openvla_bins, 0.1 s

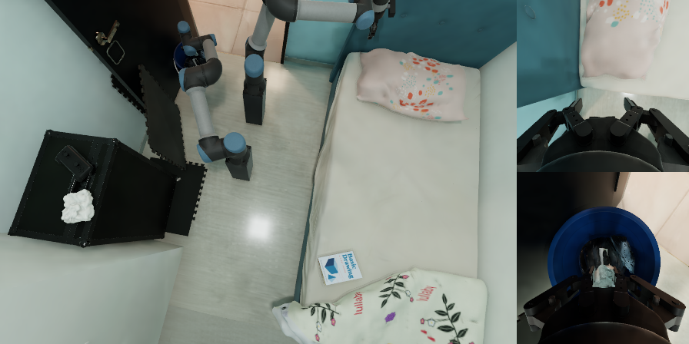R -508 -927 1797, -10 1 100, 92 -39 9, 34. L 625 -790 1320, 18 22 96, -12 97 -20, 85. Camera 1881, 0 -23 -97

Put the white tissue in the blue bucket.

128 135 158 128 128 128 1 128 128 128 128 128 128 255
